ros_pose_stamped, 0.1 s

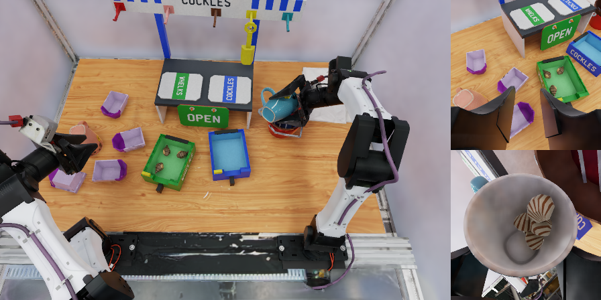R 386 -211 166, 25 77 -59, -55 -39 -74, 75. L 214 295 259, 84 -50 -21, -52 -86 -1, 35. Camera -112 -39 855, 46 -1 -89, 0 -100 2
right_pose: {position: {x: 0.3856, y: -0.2106, z: 0.1660}, orientation: {x: -0.833, y: 0.319, z: 0.023, w: 0.451}}
right_gripper: {position: 0.0752}
left_pose: {position: {x: 0.2141, y: 0.2946, z: 0.2594}, orientation: {x: 0.749, y: -0.211, z: 0.606, w: 0.166}}
left_gripper: {position: 0.0353}

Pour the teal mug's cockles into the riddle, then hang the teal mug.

right_pose: {position: {x: 0.3697, y: -0.2047, z: 0.1739}, orientation: {x: -0.793, y: 0.350, z: 0.128, w: 0.482}}
right_gripper: {position: 0.0644}
left_pose: {position: {x: 0.2141, y: 0.2945, z: 0.2594}, orientation: {x: 0.749, y: -0.212, z: 0.606, w: 0.167}}
left_gripper: {position: 0.0360}
